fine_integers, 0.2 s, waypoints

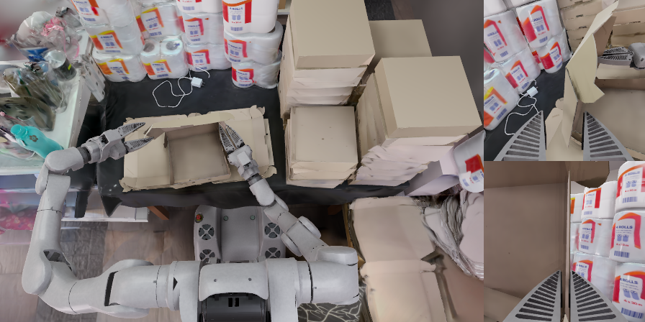R 607 50 158, 86 49 16, 47 -87 13, 10. L 551 339 241, 57 -63 -53, -81 -51 -28, 55. Camera -4 -19 1359, 36 0 -93, -3 -100 -1
60700,4977,15797,-17688,-5902,-21505,1023,55131,33860,24066,21347,-14136,13763,5511

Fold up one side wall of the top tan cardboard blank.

60125,5515,15452,-17623,-5988,-21421,3010,55731,33977,24129,21299,-14297,13790,5608
